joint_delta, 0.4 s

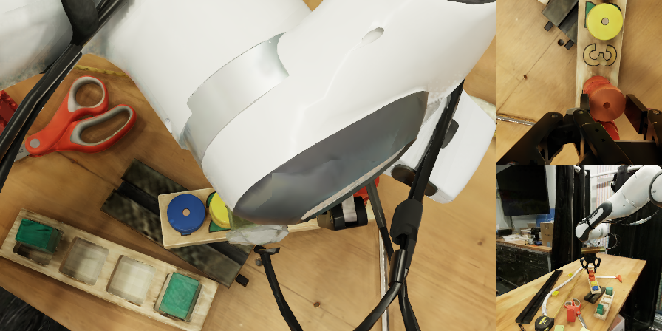R joints 9 24 -19 -102 9 118 27, 615 -83 80, -12 1 -99, 64 77 -6, 35. Camera 461 -134 677, 20 17 -96, 64 -76 0

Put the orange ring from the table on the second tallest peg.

R504503497501492501521487
